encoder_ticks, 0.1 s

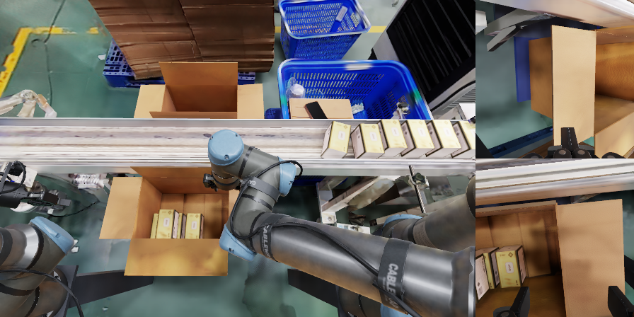R joints -23 -104 -118 -48 91 72, 312 -70 65, 1 0 -100, -9 -100 0, 75. L joints -33 -89 -145 -73 70 64, 271 478 29, 0 -67 -74, 0 -74 67, 0. Camera 99 -99 802, 40 0 -92, 1 -100 0
1789,867,706,1501,3088,2866,75,1675,1041,393,1219,2847,2775,0

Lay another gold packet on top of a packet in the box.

1715,949,692,1432,3088,2820,74,1675,1041,393,1219,2847,2775,0
